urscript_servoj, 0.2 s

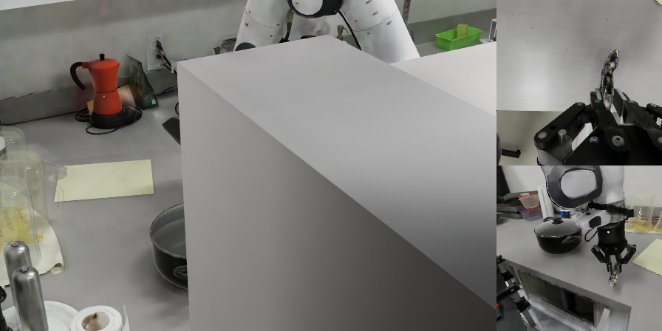R joints -9 28 -19 -132 2 165 126, 470 -282 62, 4 -16 -99, 44 -88 16, 21. Camera 570 1456 1025, -11 -87 -48, -99 13 0
servoj([-0.1544, 0.4866, -0.3304, -2.3072, 0.0380, 2.8836, 2.1999])
rq_move(193)

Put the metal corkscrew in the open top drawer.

servoj([-0.2957, 0.4166, -0.3371, -2.4746, 0.0445, 3.0610, 2.0917])
rq_move(255)
